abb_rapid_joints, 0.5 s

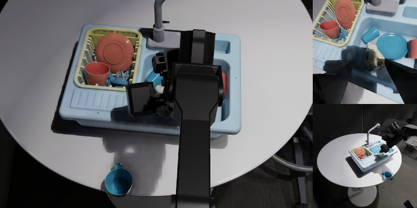R joints -3 127 116 -49 -17 -12, 552 20 134, 50 26 -83, 27 -95 -14, 63. Camera 143 17 799, 50 3 -86, 4 -100 -1
MoveAbsJ [-3.1,127.4,116.5,-48.7,-16.6,-11.7], vmax, fine, tool0;
g_MoveTo 62.7;

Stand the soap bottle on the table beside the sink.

MoveAbsJ [-3.5,137.0,126.6,-49.0,-20.1,-14.2], vmax, fine, tool0;
g_MoveTo 62.8;
